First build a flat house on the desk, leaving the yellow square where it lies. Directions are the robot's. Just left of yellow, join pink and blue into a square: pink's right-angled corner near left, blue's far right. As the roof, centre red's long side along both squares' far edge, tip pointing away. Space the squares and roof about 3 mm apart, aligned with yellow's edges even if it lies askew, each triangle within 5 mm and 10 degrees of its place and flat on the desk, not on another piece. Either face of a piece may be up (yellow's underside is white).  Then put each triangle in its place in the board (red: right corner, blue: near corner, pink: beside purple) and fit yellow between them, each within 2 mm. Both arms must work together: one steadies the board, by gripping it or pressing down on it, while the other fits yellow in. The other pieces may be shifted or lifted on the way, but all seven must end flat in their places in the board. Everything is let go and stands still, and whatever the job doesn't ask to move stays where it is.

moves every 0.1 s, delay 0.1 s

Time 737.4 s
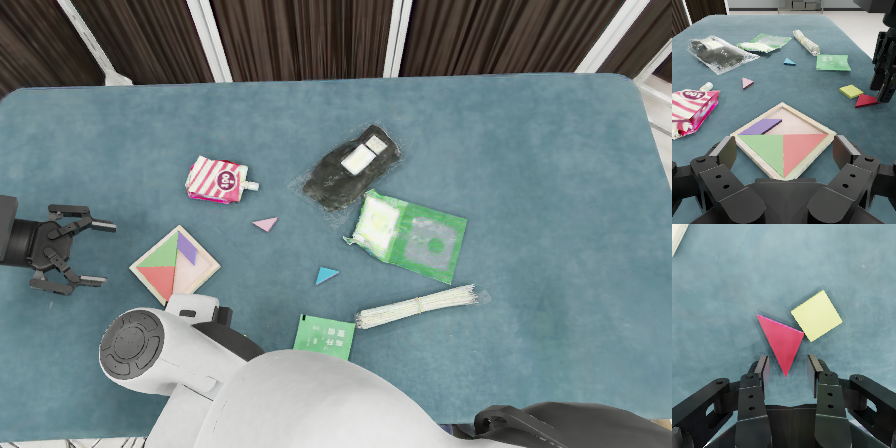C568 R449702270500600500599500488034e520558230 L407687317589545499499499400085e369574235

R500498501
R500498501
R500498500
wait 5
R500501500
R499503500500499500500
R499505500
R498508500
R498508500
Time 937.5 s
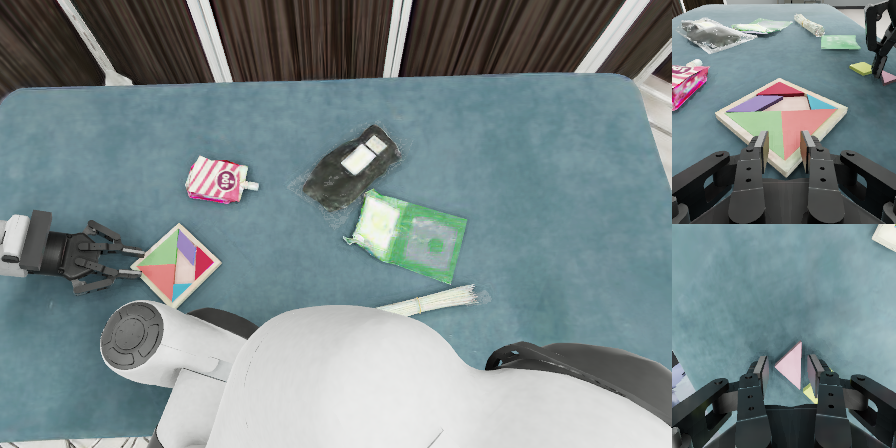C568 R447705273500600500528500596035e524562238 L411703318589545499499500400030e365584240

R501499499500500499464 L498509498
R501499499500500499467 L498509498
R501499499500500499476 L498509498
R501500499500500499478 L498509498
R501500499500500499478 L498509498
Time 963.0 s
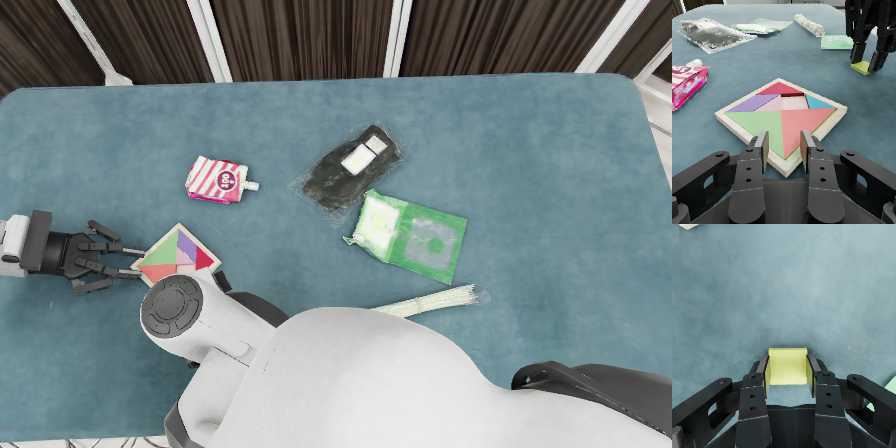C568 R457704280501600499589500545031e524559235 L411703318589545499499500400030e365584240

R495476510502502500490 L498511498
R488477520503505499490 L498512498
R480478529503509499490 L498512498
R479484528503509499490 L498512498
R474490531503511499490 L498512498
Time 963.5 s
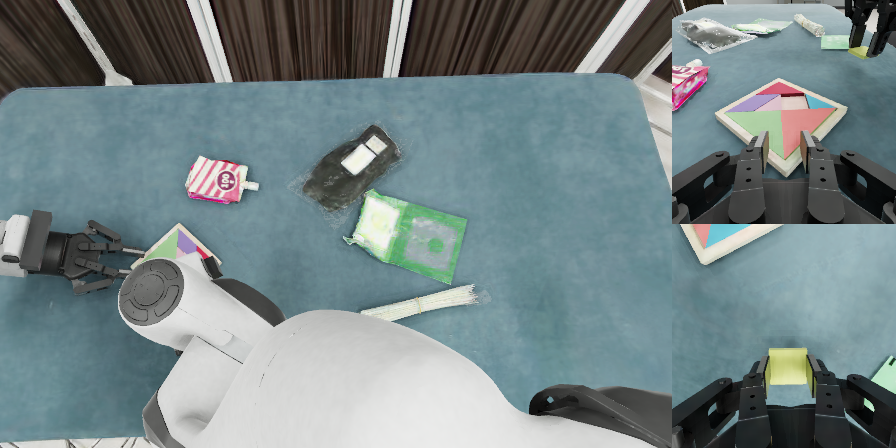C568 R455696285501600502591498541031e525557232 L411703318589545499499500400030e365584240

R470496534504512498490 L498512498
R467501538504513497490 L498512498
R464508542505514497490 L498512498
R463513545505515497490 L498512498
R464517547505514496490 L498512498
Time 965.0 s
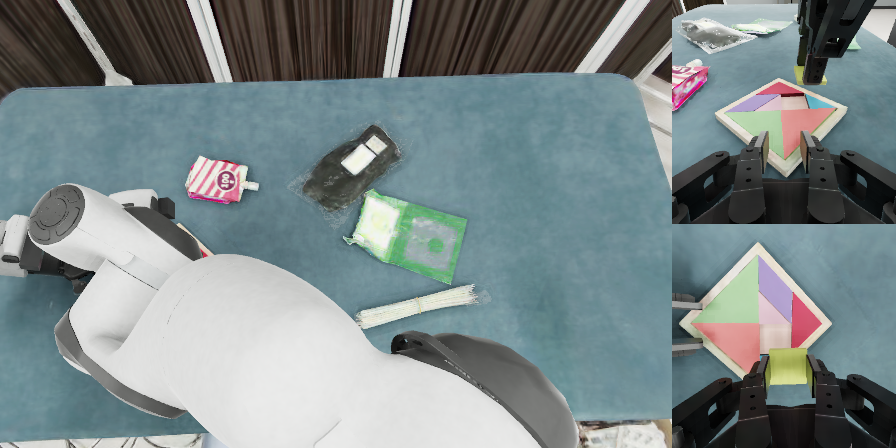C568 R434696310508599508599492508031e510575241 L411703318589545499499500400030e365584240

R494515517504502497490 L498512498
R494516518504502497490 L498512498
R494515517504502497490 L498512498
R495513516505502497490 L498512498
R496510514505501497490 L498512498
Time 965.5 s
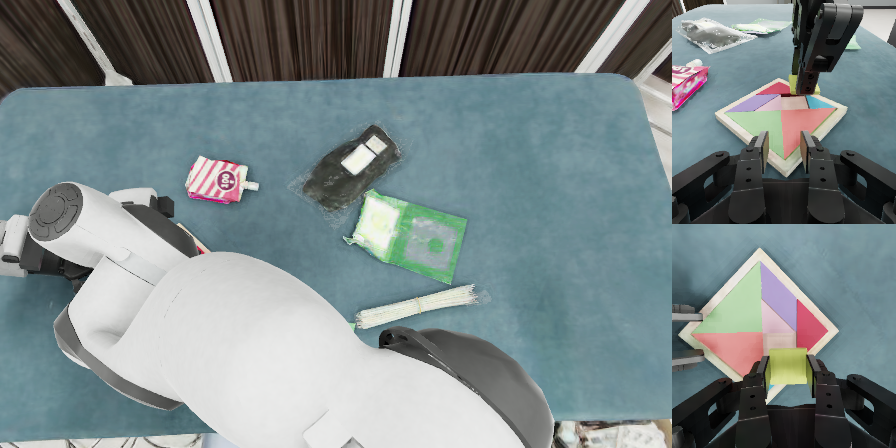C568 R432698312509599508599491506031e508578242 L411703318589545499499500400030e365584240

R497508512505501497490 L498512498
R498507512504500498490 L498512498
R499507512504500498490 L498512498
R499507510503500498490 L498512498
R499506507 L498512498
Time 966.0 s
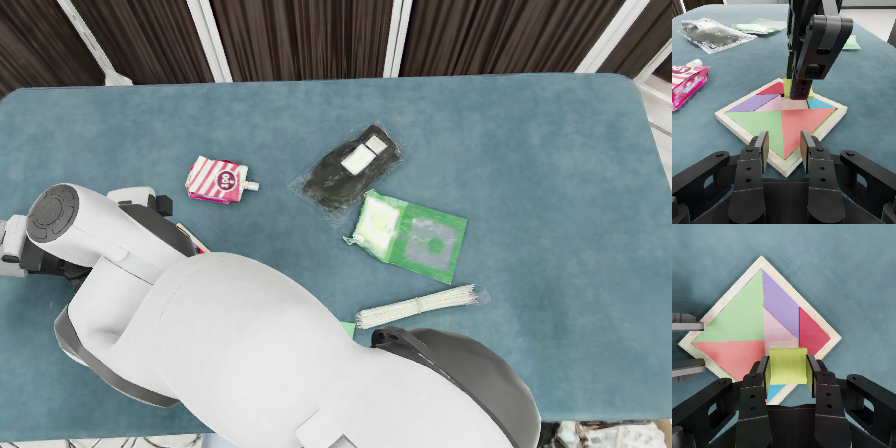C568 R432699314510599510599489505031e507580242 L411703318589545499499500400030e365584240

R499504503 L498512498
L498512498
L498512498
R501497499 L498512498
R501497499 L498512498
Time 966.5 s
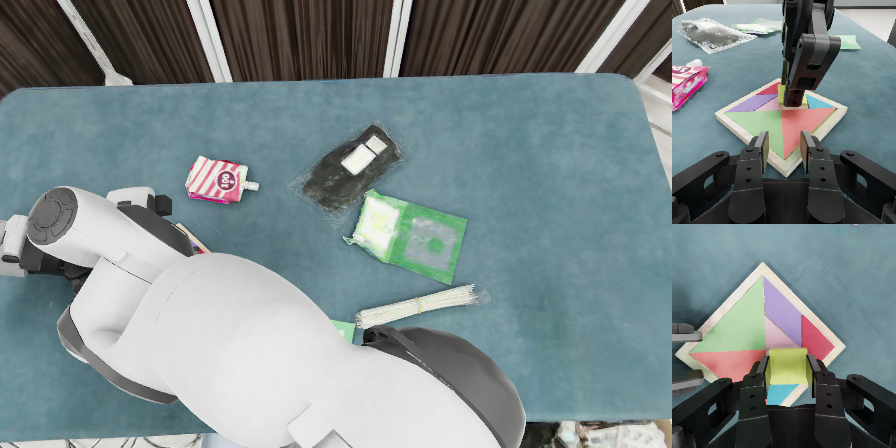C568 R431701315511599511599488505031e506582243 L411703318589545499499500400030e365584240

R501498499 L498512498
R501498498 L498512498
R501498498 L498512498
R501498498 L498512498
R501498498 L498512498
R501498498 L498512498
R501499498 L498512498
R501500498 L498512498
R501502498 L498512498
R501503498 L498512498
R501505498 L498512498
R501506498 L498512498
R501506498 L498512498
R501506498 L498512498
R501506498 L498512498
R501505498 L498512498
R501505499 L498512498
R500504500 L498512498
R499503501 L498512498
R498502501 L498512498
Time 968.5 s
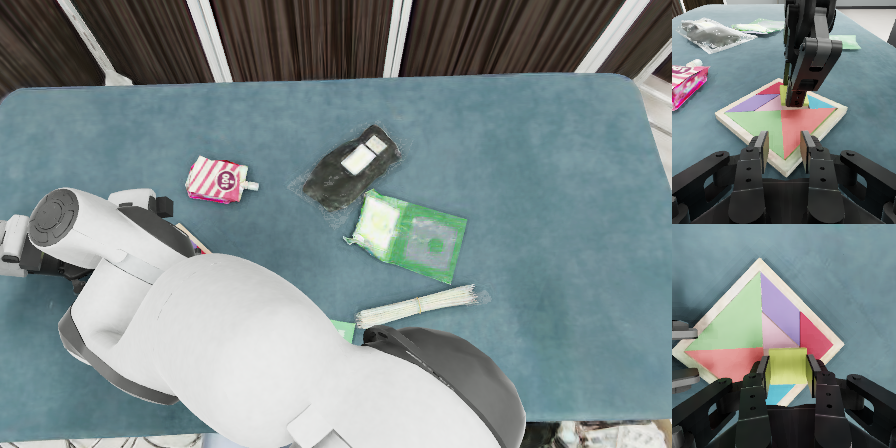C568 R432702315512599511599487505031e506582243 L411703318589545499499500400030e365584240

R498501501 L498512498
R498500502 L498512498
R498500502 L498512498
R498500502 L498512498
R499500502 L498512498
R499500501 L498512498
L498512498
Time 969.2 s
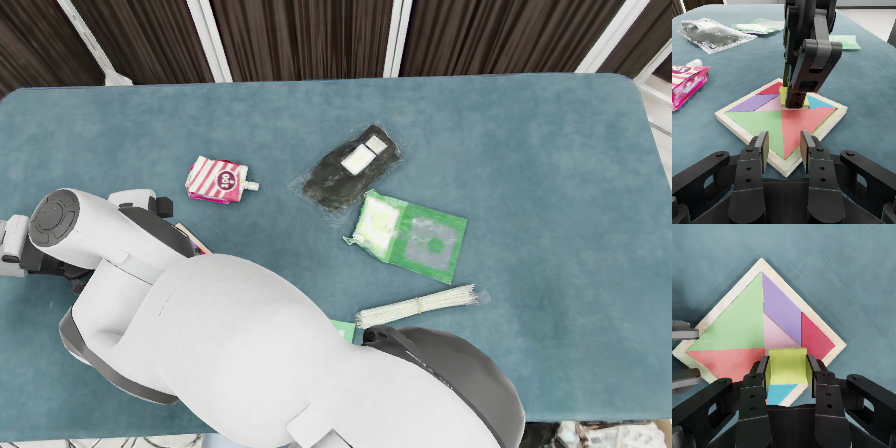C568 R432702315511599511599488505031e506582243 L411703318589545499499500400030e365584240

L498512498
L498512498
R500501500 L498512498
L498512498
L498512498
L498512498
R499500499 L498512498
R499500499 L498512498
R498500497 L498512498
R497501496 L498512498
R497501497 L498512498
R498501497 L498512498
R500501499498500502490 L498512498
R502502501496500504490 L498512498
R502503501494500506490 L498512498
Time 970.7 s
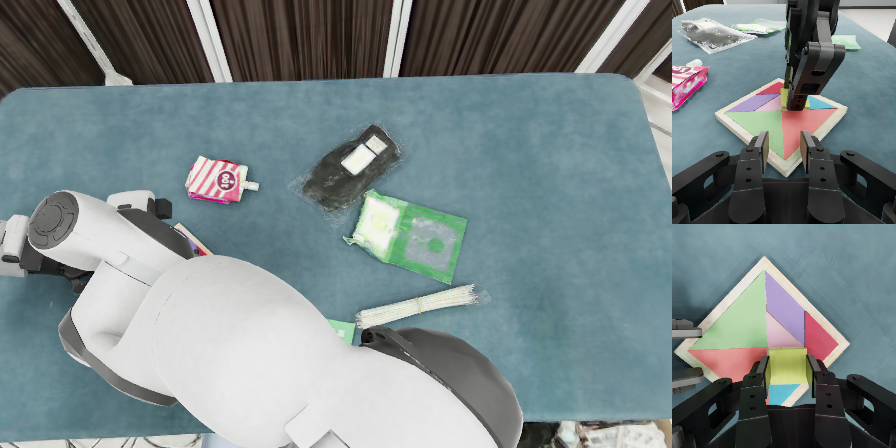C568 R431703315511599511599489505031e506582243 L411703318589545499499500400030e365584240

R502503500491500507490 L498512498
R501503498489499508490 L498512498
R501503497488499509490 L498512498
R499503496490499507490 L498512498
R497503494493498506490 L498512498
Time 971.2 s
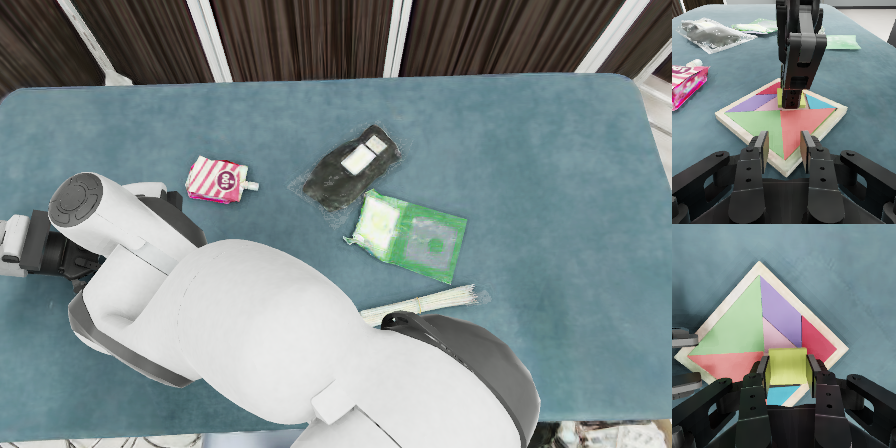C568 R432703316505600505600495504031e509583246 L411703318589545499499500400030e365584240

R496503494495498504490 L498512498
R495503493495498503490 L498512498
R496502493496498503490 L498512498
R496502493496498503490 L498512498
R496502493496498503490 L498512498
R497502494496498503490 L498512498
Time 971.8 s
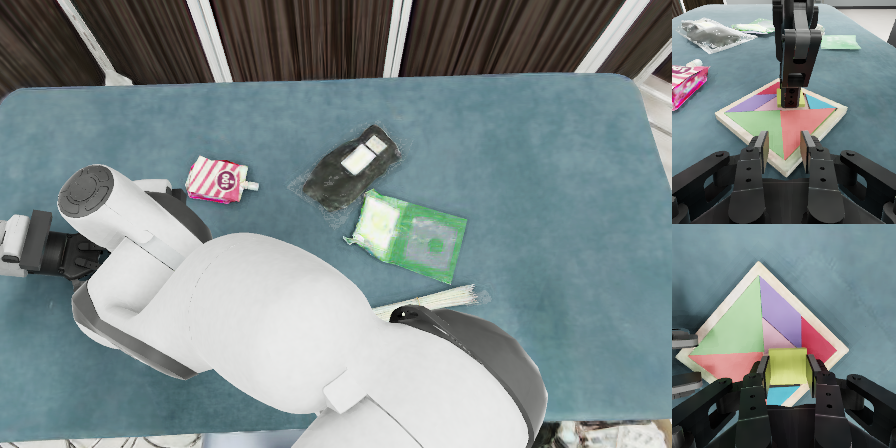C568 R432703316502600503600498504031e510583247 L411703318589545499499500400030e365584240

R498502495497499502490 L498512498
R500502497 L498512498
R500502498 L498512498
R500502498 L498512498
R500502498 L498512498
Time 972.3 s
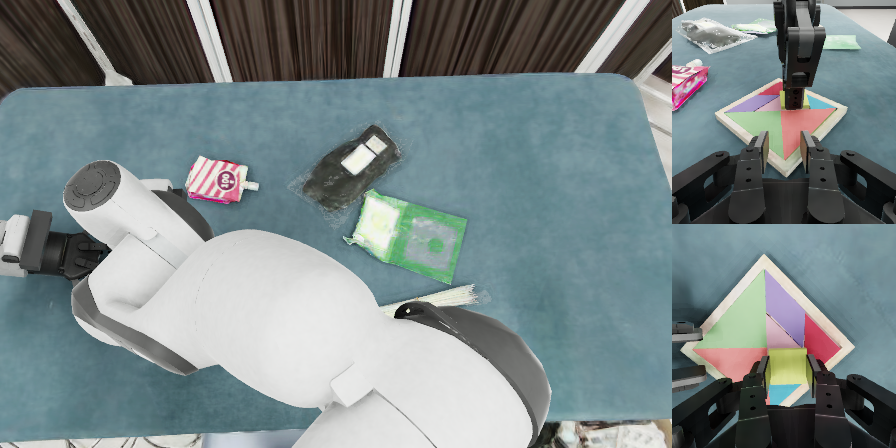C568 R431703315500600500600500505031e511583247 L411703318589545499499500400030e365584240

R500502498 L498512498
R500502498 L498512498
R500502498 L498512498
R500502498 L498512498
R500502498 L498512498
R500502498 L498512498
R500502498 L498512498
R501502499 L498512498
R501502499 L498512498
R501496499 L498512498
R501489500 L498512498
R501489500 L498512498
R502490500 L498512498
R503490502 L498512498
R504490503 L498512498
R503489503504500503490 L498512498
R502489503507500506490 L498512498
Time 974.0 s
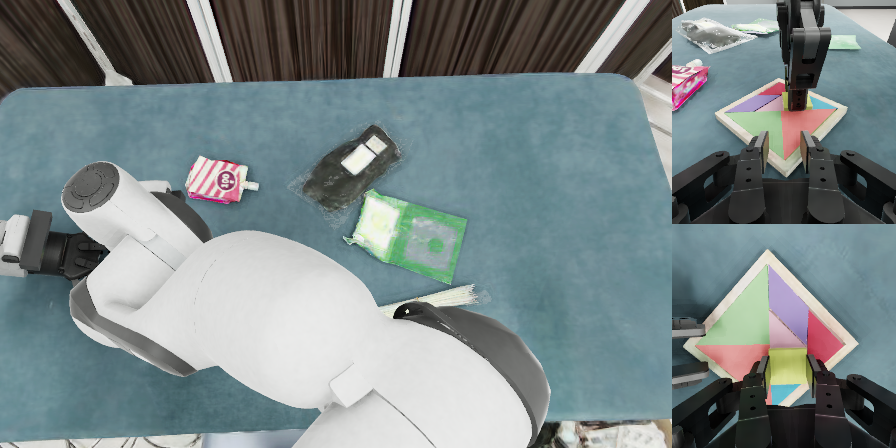C568 R430703314499600500600501505031e511583247 L411703318589545499499500400030e365584240

R502488503509500509490 L498512498
R504489503511500510490 L498512498
R506491503508500507490 L498512498
R508492503506501503490 L498512498
R508492503504501500490 L498512498
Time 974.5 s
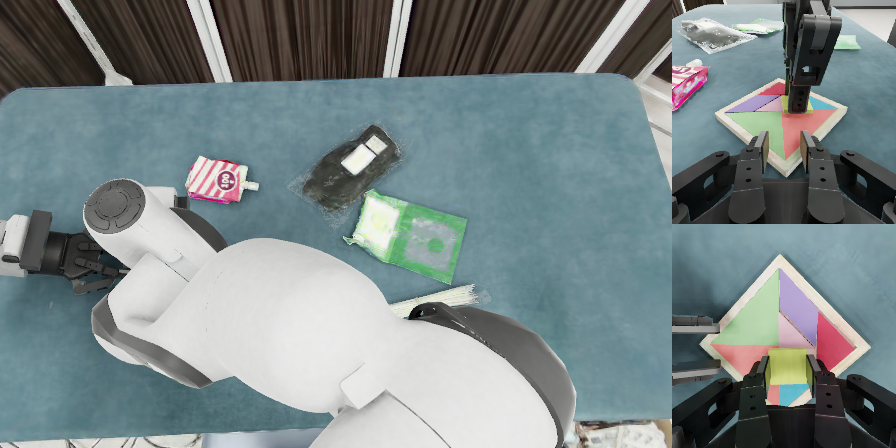C568 R429703314488599507599512506031e513579247 L411703318589545499499500400030e365584240

R508492504504501499490 L498512498
R508492504503501498490 L498512498
R508491504503501498490 L498512498
R508491504503501498490 L498512498
R507491504503501498490 L498512498
R507491504503501498490 L498512498
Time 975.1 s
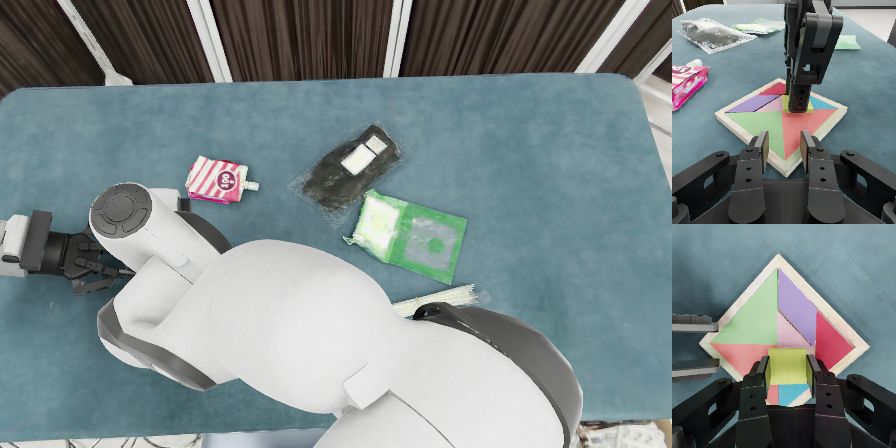C568 R429703314487599508599513506031e514579246 L411703318589545499499500400030e365584240

R506492504503501498490 L498512498
R505494503 L498512498
R502496503 L498512498
R499498501 L498512498
R497500501 L498512498
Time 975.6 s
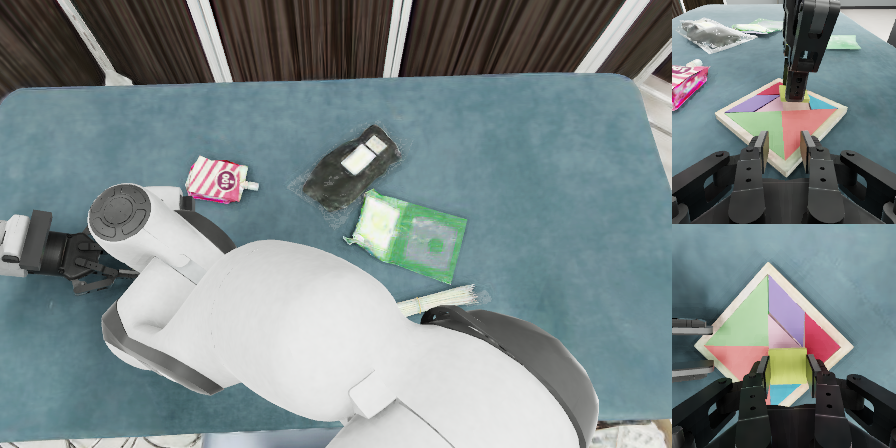C568 R431700315489599511599511506031e514576245 L411703318589545499499500400030e365584240

R497501500 L498512498
R497502500 L498512498
R497502501 L498512498
R497501501 L498512498
R498501502 L498512498
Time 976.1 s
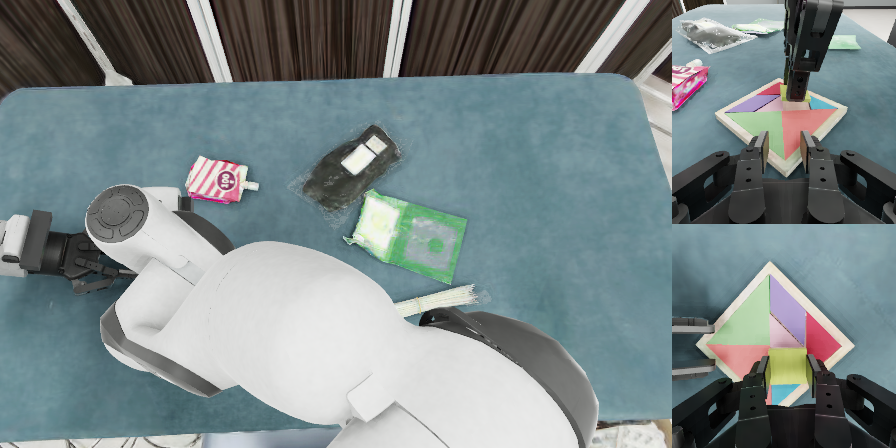C568 R431700314489599511599511506031e514576245 L411703318589545499499500400030e365584240

R498501502 L498512498
R498501502 L498512498
R498501502 L498512498
R498501501496500497490 L498512498
R499501501493500493490 L498512498
R499501500490500490490 L498512498
R496501499488500488490 L498512498
R494502497486500488490 L498512498
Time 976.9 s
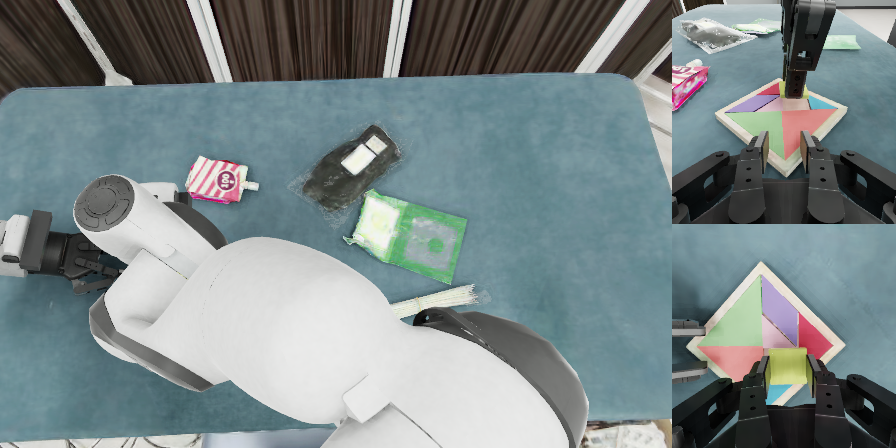C568 R433700315497600507600503505031e513578245 L411703318589545499499500400030e365584240

R492503496485500489490 L498512498
R492505496485499490490 L498512498
R492505496484498490490 L498512498
R492505497487498494490 L498512498
R491505498490498498490 L498512498
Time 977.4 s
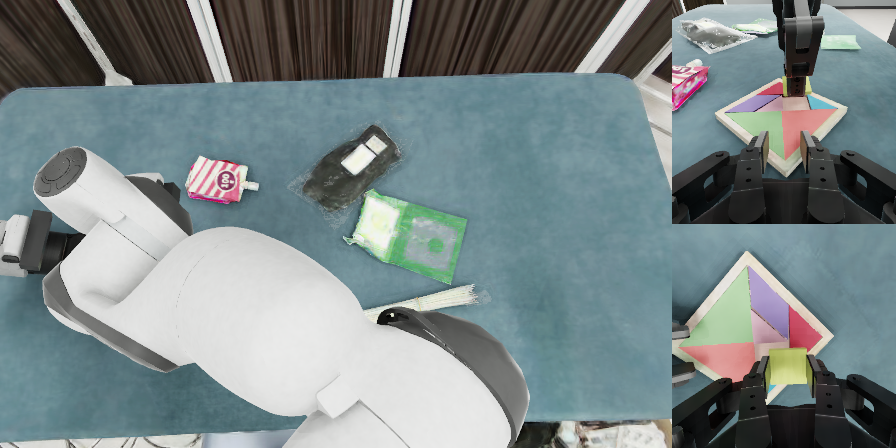C568 R434699314514599494599486504031e508586247 L411703318589545499499500400030e365584240

R491504498493498501490 L498512498
R494503497494498502490 L498512498
R495501496494498502490 L498512498
R496499495494498502490 L498512498
R496499497495499501490 L498512498
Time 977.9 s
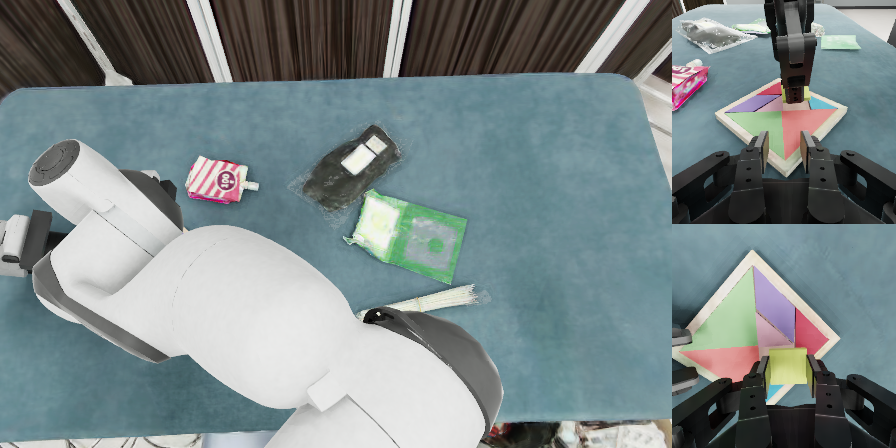C568 R432701314515598490599485505031e506591248 L411703318589545499499500400030e365584240

R497500498497499501490 L498512498
R498501499 L498512498
R499501499 L498512498
L498512498
L498512498
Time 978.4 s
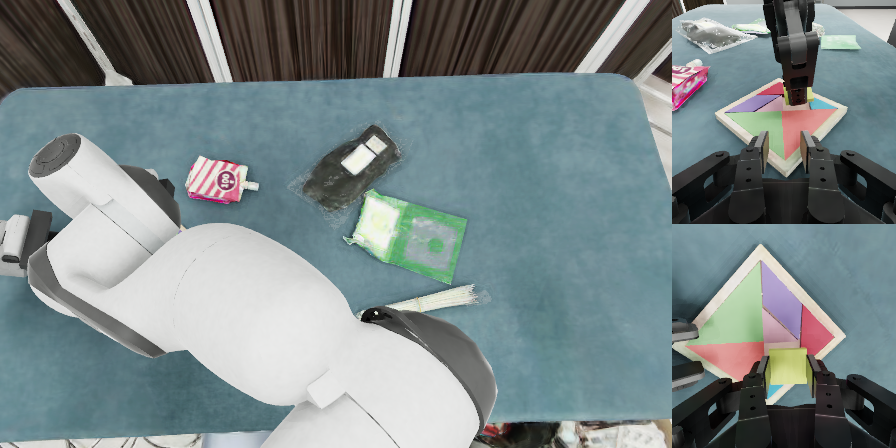C568 R431701314515598487599486507031e505592248 L411703318589545499499500400030e365584240

L498512498
L498512498
L498512498
L498512498
L498512498
L498512498
R501500500 L498512498
L498512498
R500502499 L498512498
R500504499 L498512498
R500505499 L498512498
R500506499 L498512498
R500506499 L498512498
R500506500 L498512498
R500505500 L498512498
R500504500 L498512498
R499504500 L498512498
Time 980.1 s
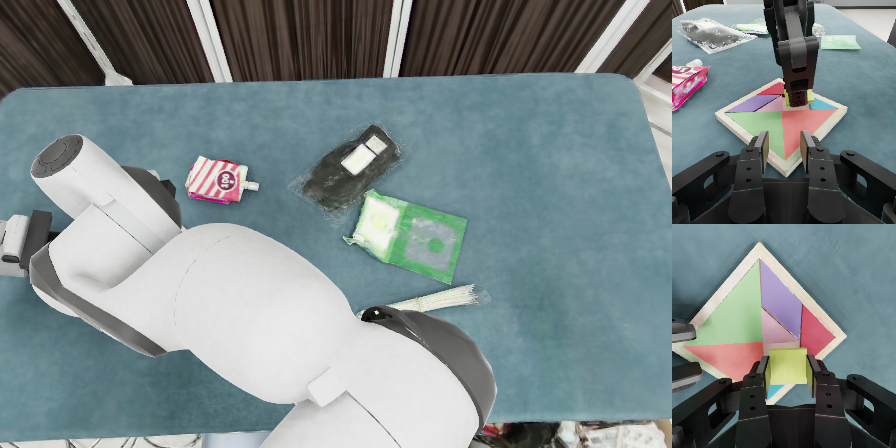C568 R431701314515598487599486507031e505593249 L411703318589545499499500400030e365584240

R499503501 L498512498
R499502501 L498512498
R499501502 L498512498
R498500502 L498512498
R498500502 L498512498
R498500502 L498512498
R498500502 L498512498
L498512498
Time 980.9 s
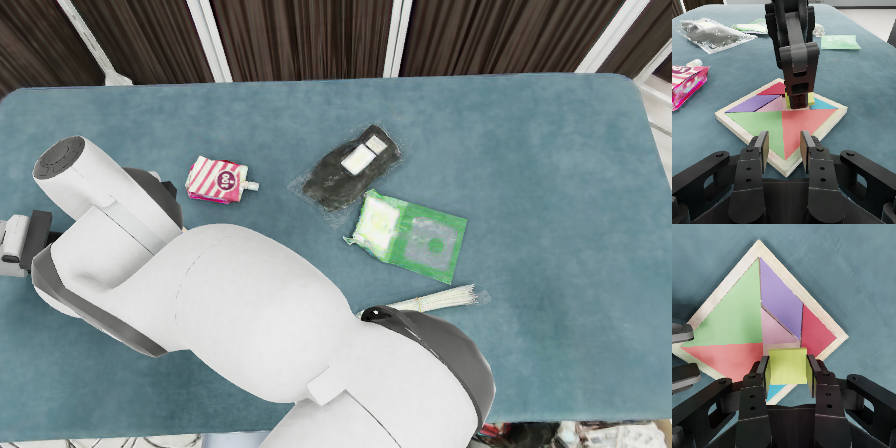C568 R431702313515598486599486507031e505593249 L411703318589545499499500400030e365584240

L498512498
L498512498
L498512498
L498512498
R500501501 L498512498
R499501502 L498512498
R499501503 L498512498
R498501504 L498512498
R498501505 L498512498
R499500504 L498512498
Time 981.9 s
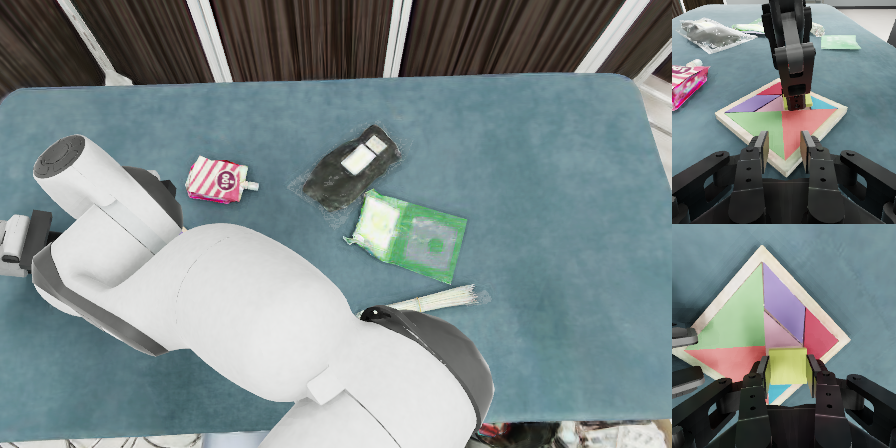C568 R431702314514598487599487506031e505594249 L411703318589545499499500400030e365584240

R500500502 L498512498
L498512498
L498512498
L498512498
L498512498
L498512498
R502500499 L498512498
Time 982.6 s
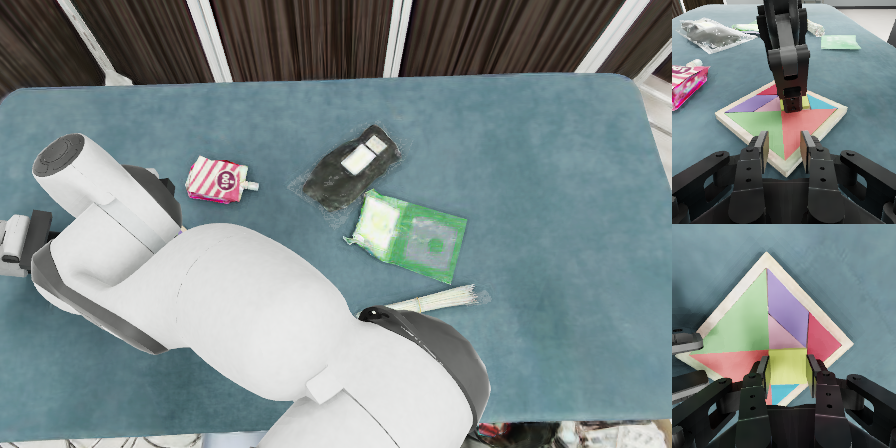C568 R430702315513598487599487506031e505595249 L411703318589545499499500400030e365584240

R502500499 L498512498
L498512498
L498512498
L498512498
L498512498
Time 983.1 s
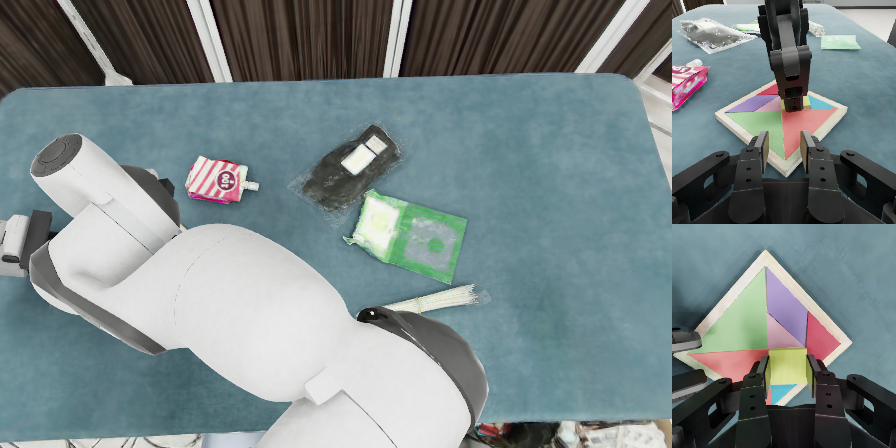C568 R430702315514598487599486506031e505595249 L411703318589545499499500400030e365584240

L498512498
R501500500502500503490 L498512498
R501501500505500505490 L498512498
R502502500507500508490 L498512498
R504502498509500510490 L498512498
R504502497509500512490 L498512498
R504502496510501513490 L498512498
R504502496508501510490 L498512498
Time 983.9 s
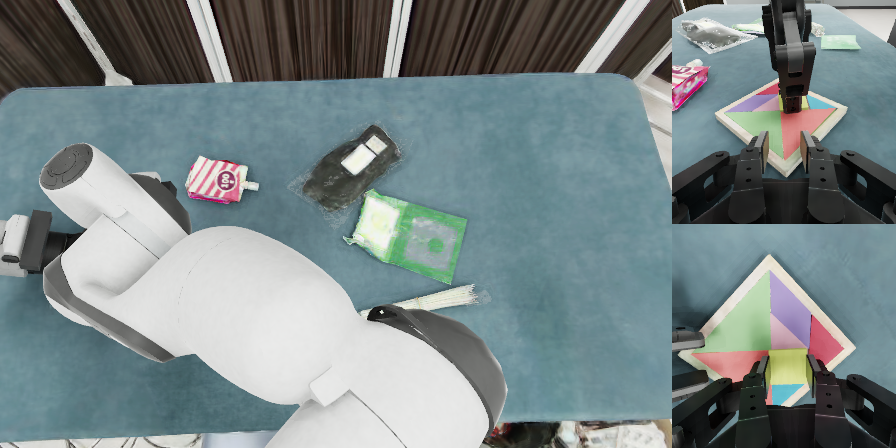C568 R430703316508599494599492507031e507590248 L411703318589545499499500400030e365584240

R504501496506502508490 L498512498
R504500497504502505490 L498512498
R504500497503502504490 L498512498
R504500497502502504490 L498512498
R504500497502502503490 L498512498
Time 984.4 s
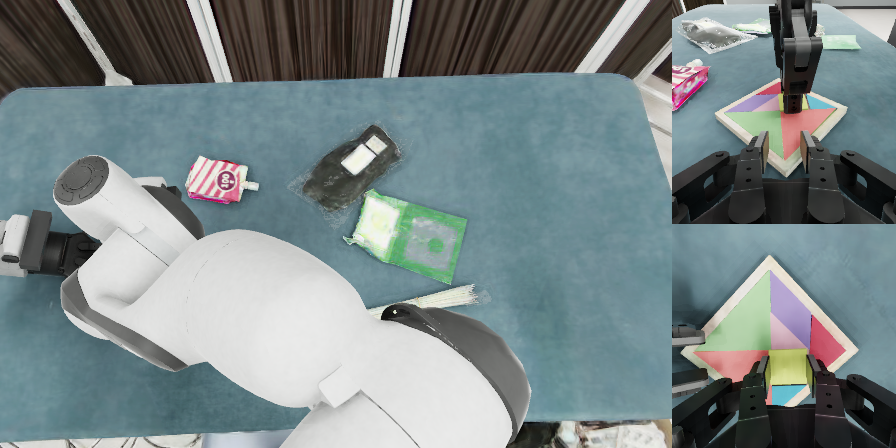C568 R430703315503600498600497507031e509586248 L411703318589545499499500400030e365584240

R504500497502501503490 L498512498
R504499497 L498512498
R504499497 L498512497
R503499497 L498512498
R501499497 L498512497
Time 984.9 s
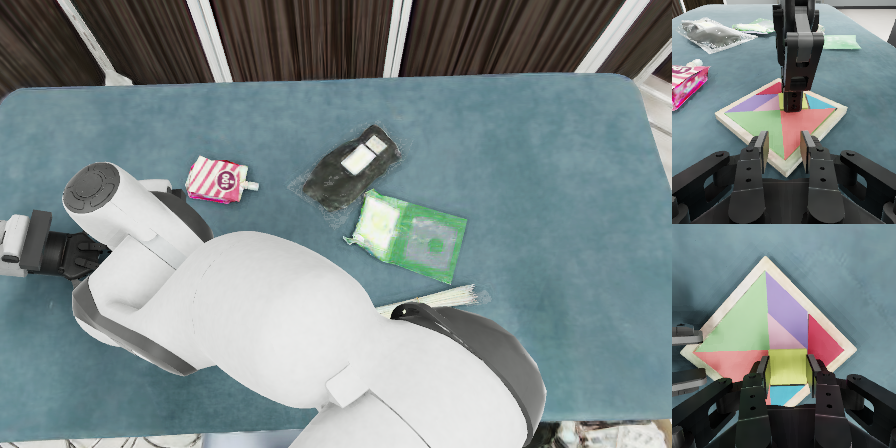C568 R431703315500600501600500505031e510584247 L411703318589545499499500400030e365584240

R500500497 L498512497
R500500497 L498512498
R500500497 L498512498
R500500498 L498512497
L498512498
L498512498
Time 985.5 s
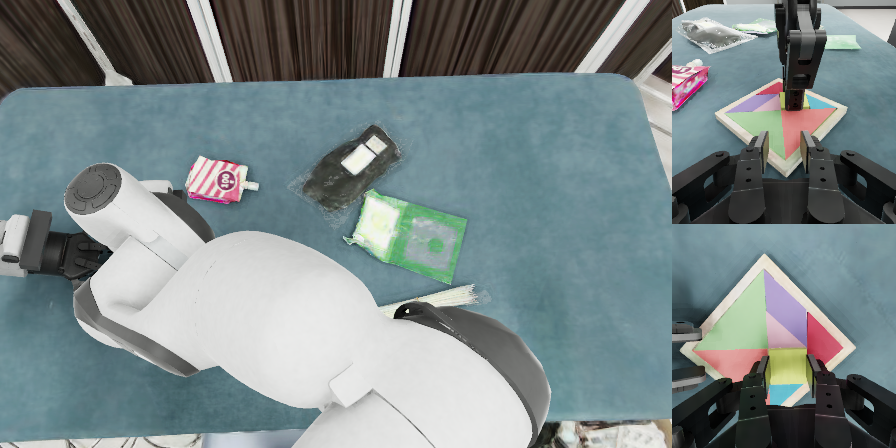C568 R431703315500600501600500506031e511583247 L411703318589545499499500400030e365584240

L498512498
R500500499499500499514 L498512498
R500500499499500499514 L498512498
R500500500499500499514 L498512497
R500500500499500500508 L498512498
R498499501 L498512498
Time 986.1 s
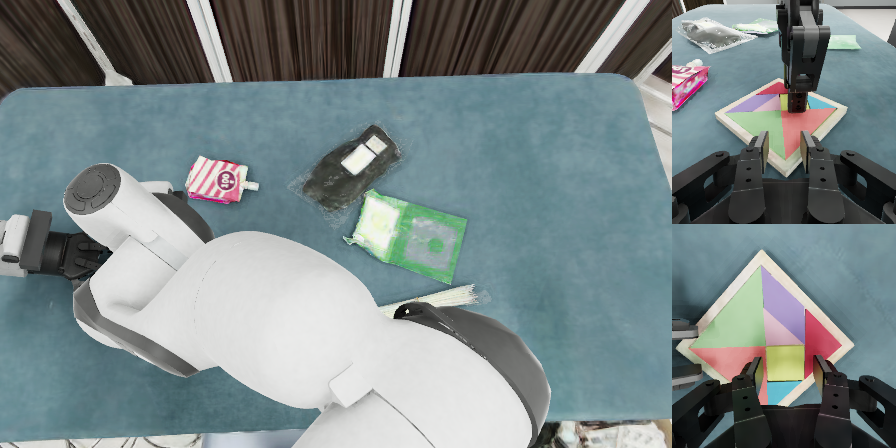C568 R432704314501600500600499506045e511583247 L411703318589545499499500400030e365584240

R498499502 L498512498
R498499502 L498512498
R498500502 L498512498
R498500501 L498512497
L498512498
L498512498
L498512498
R499502500 L498512498
R499497500 L498512498
R499492500 L498512498
R499488500 L498512498
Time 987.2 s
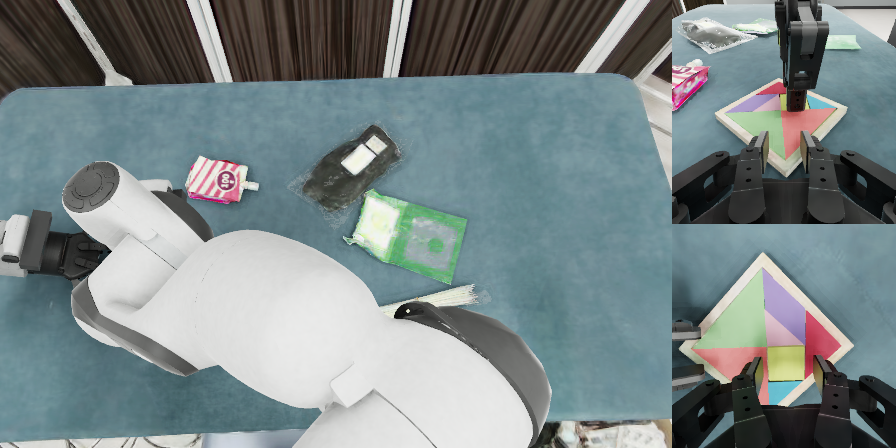C568 R431703315500600500600500505045e511583247 L411703318589545499499500400030e365584240

R500485499 L498512498
R501480495 L498512498
R502476492 L498512497
R503477490 L498512498
R504479488 L498512498
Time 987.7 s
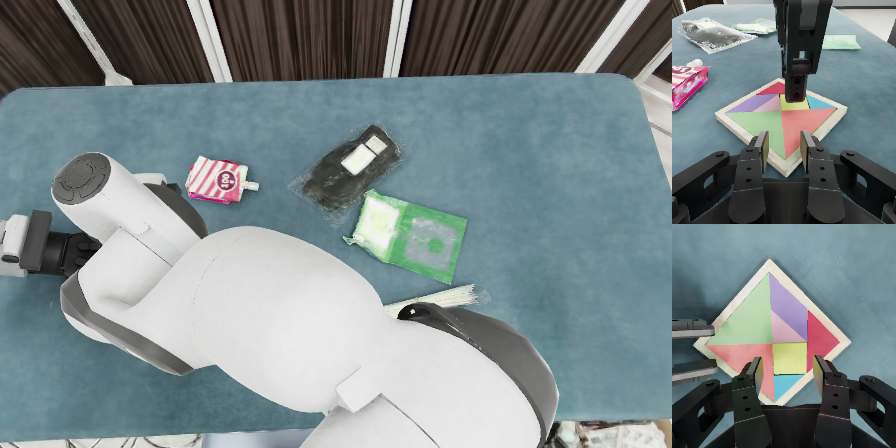C568 R430698315500600500600500505045e512581247 L411703318589545499499500400030e365584240

R506486489 L498512498
R507492490 L498512497
R508497492 L498512498
R507499493 L498512498
R506499494 L498512498
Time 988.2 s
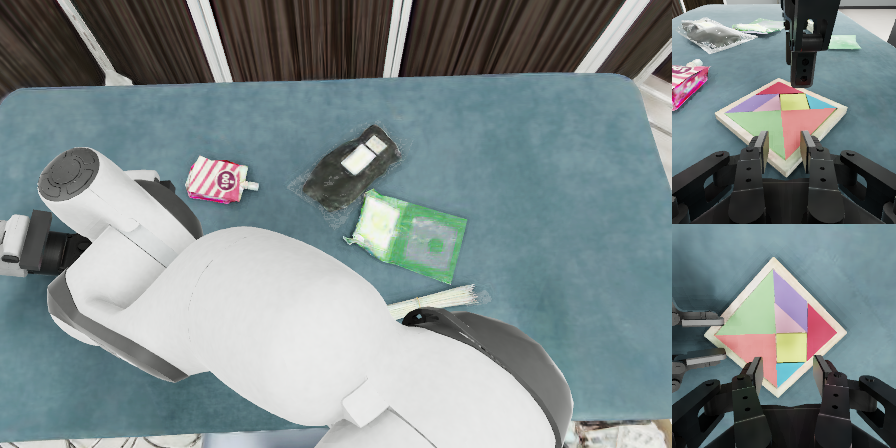C568 R430694313500600500600500505045e512578245 L411703318589545499499500400030e365584240

R504498496 L498512498
R501498499 L498512498
L498512497
R498500502 L498512498
R498501503 L498512498
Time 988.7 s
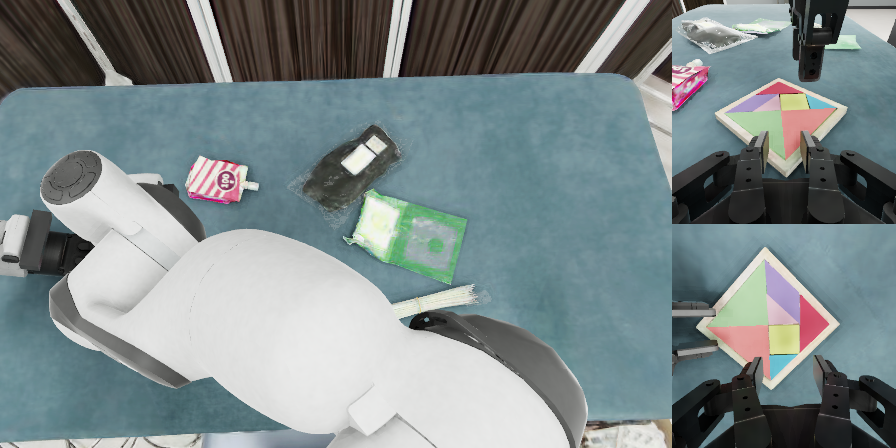C568 R432693311501600499600499505045e513576244 L411703318589545499499500400030e365584240

R498502503 L498512498
R498502502 L498512498
R499502502 L498512498
R499502502 L498512498
R499502501 L498512497
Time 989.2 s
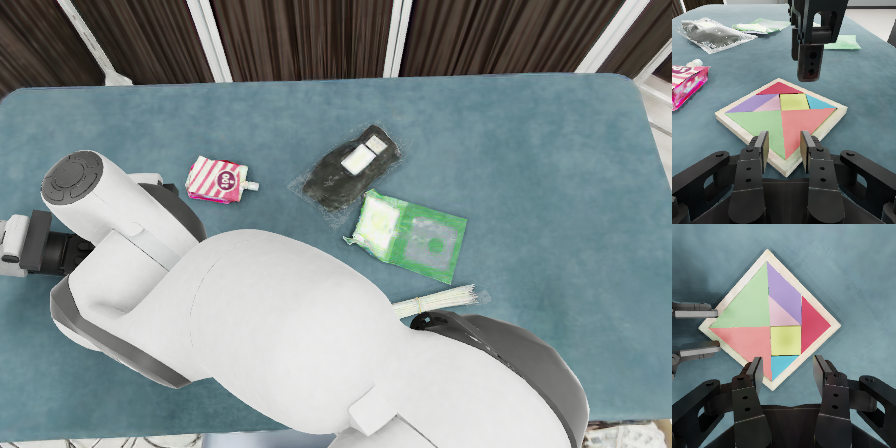C568 R431693312500600499600500506045e513576244 L411703318589545499499500400030e365584240

R499502501 L498512498
R499502500 L498512498
R498502500 L498512498
R499493498 L498508498
R499485496 L498504498
R499474493 L498500497
R500464489 L499496497
R502462487 L499492497
R505465485 L499488497
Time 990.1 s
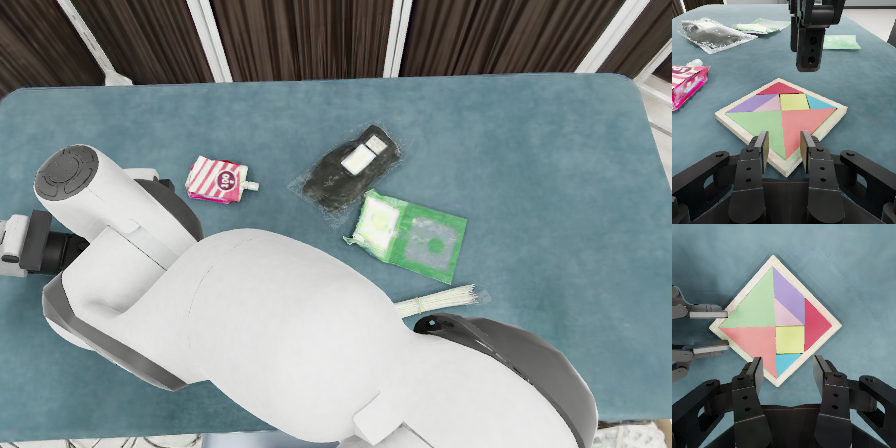C568 R430688312498600501600502505045e514574243 L411703318589545499499500400030e365584240

R507476486499500497500 L494480497
R508485488499500497500 L489473496
R508492490498500497500 L490474496
R508496491498500497500 L488470495
R507496492498500497500 L489469494
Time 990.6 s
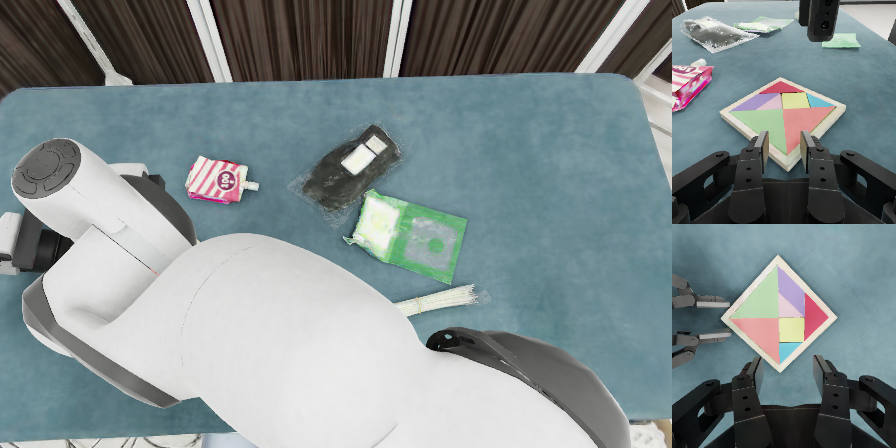C568 R430682310498600502600502506045e515570240 L408701318588547499499501400030e366582239

R506495493498500497500 L490469494
R505494494 L491471495
R503494496 L493473495
R502496498 L495475496
R502499500 L496476496498500498500
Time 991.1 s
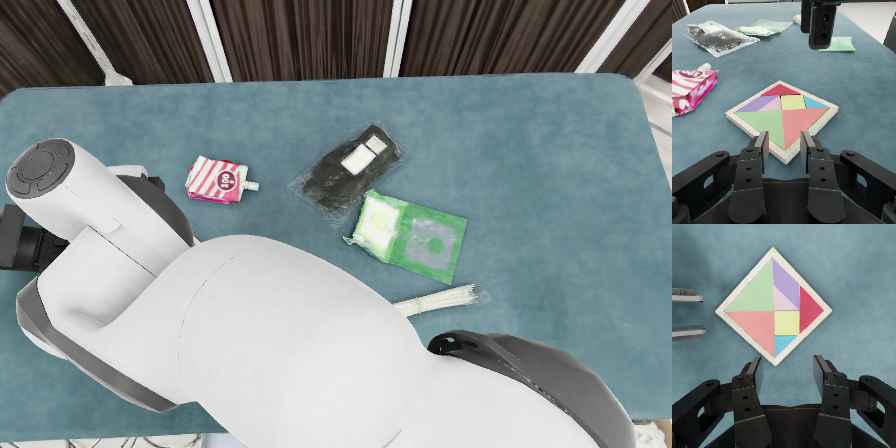C568 R431681308500600500600500506045e515569240 L404696318588547500499501400030e367579238

L495476496498500498500
R501502501 L495477495498499498500
R500502501 L496479495498499498500
R498501500 L498481495498499498500
R498501500 L501482495498500498500
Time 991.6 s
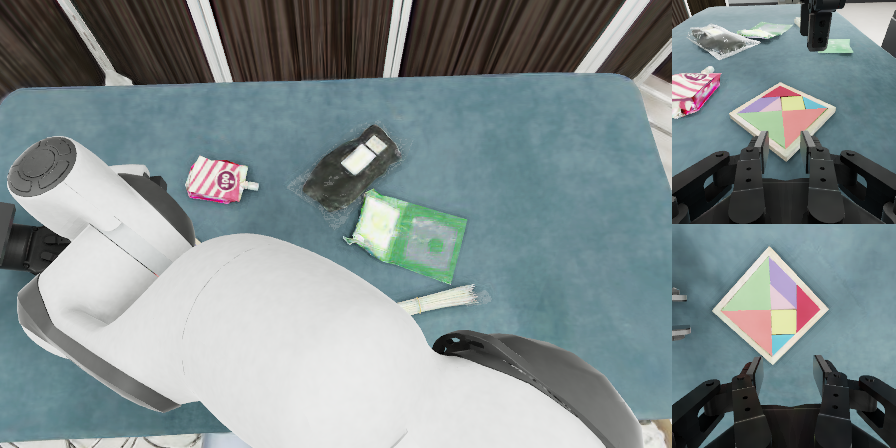C568 R432681308501600499600499506045e516569240 L401694318588547500499502400030e367578237

R498501500 L502483496498500498500
R498501501 L503483496498500498500
R499501501 L501485496
R499501501 L501490496
R499501501 L501495496
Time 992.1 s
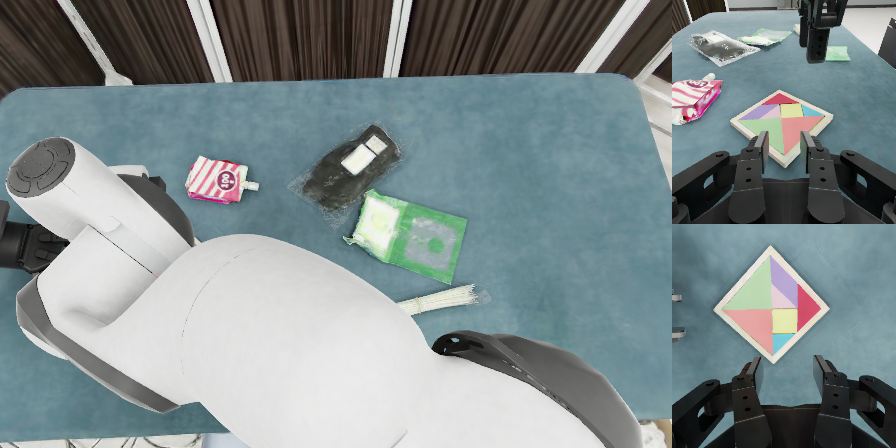C568 R432680308500600499600500506045e516569240 L401690318589545499499501400030e367577236

R499501501 L502499497
R499501501 L503501498
R499501501 L502502500
R499501501 L501502501
R499501501 L500501502
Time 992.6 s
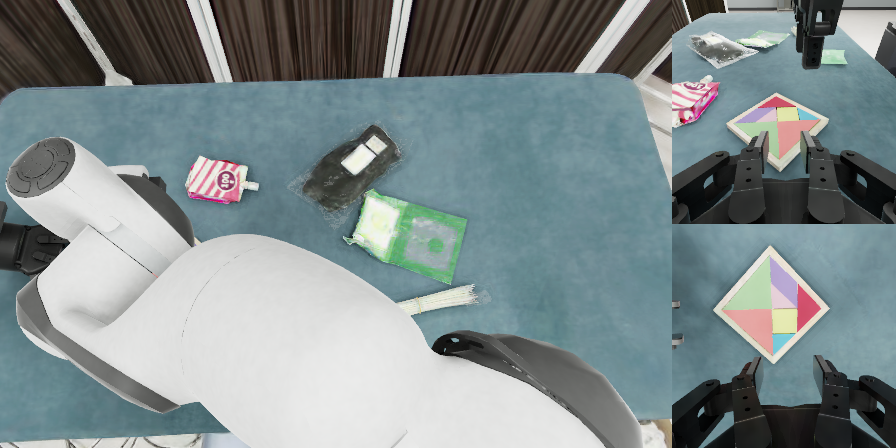C568 R432680308500600499600500506045e516569240 L402689316589545499499500400030e367576235

R499501501 L499501502
R499501501 L499501502
R499501501 L499501502
R499501501 L499501502
R499501501 L499501502
R499501502 L499501502
R499501502 L499501502
R499500502
R499500502
R499500502
